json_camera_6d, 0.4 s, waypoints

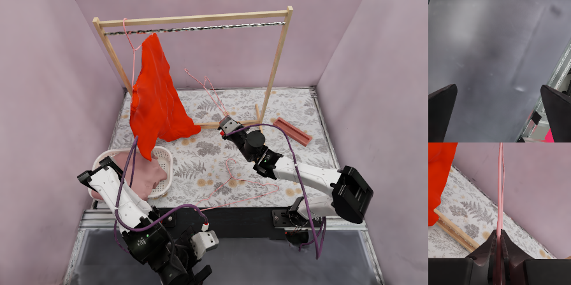R 54 -91 834, -51 -76 40, 72 -63 -27, 3. L -59 388 670, 59 44 67, 42 54 -73, 93. Camera 961, -2 -51 -86
{"right": {"position": [0.054, -0.091, 0.834], "rotation": [-0.458, -0.152, -0.876, 0.725, -0.635, -0.269], "gripper": 0.003}, "left": {"position": [-0.059, 0.388, 0.670], "rotation": [0.689, -0.712, -0.135, 0.419, 0.543, -0.727], "gripper": 0.093}}

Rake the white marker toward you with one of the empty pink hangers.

{"right": {"position": [0.083, -0.132, 0.858], "rotation": [-0.692, 0.011, -0.722, 0.397, -0.829, -0.393], "gripper": 0.000}, "left": {"position": [-0.059, 0.388, 0.670], "rotation": [0.687, -0.713, -0.136, 0.419, 0.543, -0.728], "gripper": 0.093}}
